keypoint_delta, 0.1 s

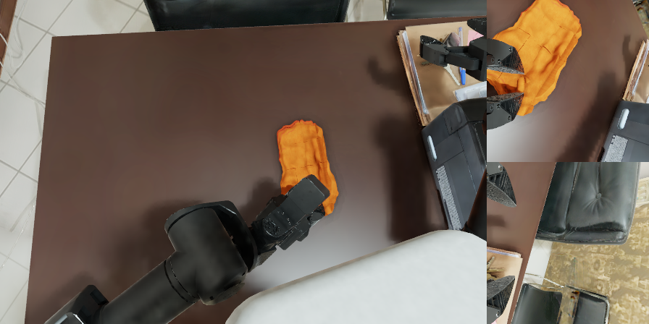R 374 647 465, -25 58 77, 94 -4 33, 92. L 144 824 176, 53 72 46, 66 0 -75, 25. Camera 852, 0 95 30, 100 0 0

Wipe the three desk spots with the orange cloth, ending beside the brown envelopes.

L533500486485502513518502477
